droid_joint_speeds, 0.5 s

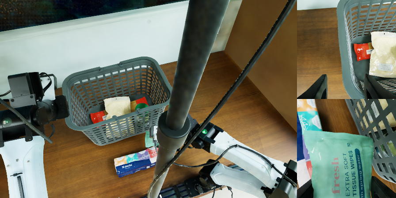R joints 29 49 36 -39 -14 -40, 200 -94 146, 40 51 -76, 91 -33 25, 60. L joints -4 77 105 -75 0 1, 317 233 376, 69 -5 -73, -7 -100 0, 41. Camera -110 53 886, 57 -18 -80, -31 -95 0

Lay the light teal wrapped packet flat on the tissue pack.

[0.52, 0.20, 0.00, 0.28, 0.25, 0.25, 0.45, 0.00, 0.00, 0.00, 0.00, 0.00, 0.00, 0.60]
